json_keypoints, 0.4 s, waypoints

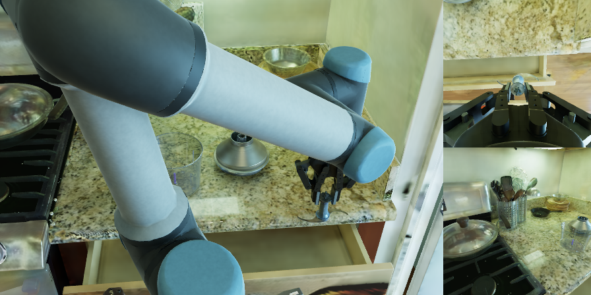R 273 -245 119, 0 0 -100, -1 -100 0, 25. Camera -421 -6 763, 80 -4 -60, -5 -100 0
{"arm": {"points": [272.1, -244.9, 239.1, 272.7, -222.6, 119.0, 272.4, -268.0, 119.2]}}

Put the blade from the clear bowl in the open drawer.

{"arm": {"points": [282.7, -261.1, 116.1, 282.9, -251.1, -3.9, 282.8, -271.2, -3.9]}}
